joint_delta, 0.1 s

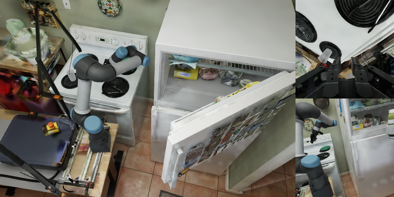R joints -133 -67 88 -271 58 202, 56 449 256, -58 15 -80, 22 -92 -33, 22. Camera 326 -713 1481, 4 58 -81, 100 -6 0

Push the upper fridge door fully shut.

R329303718390518468501
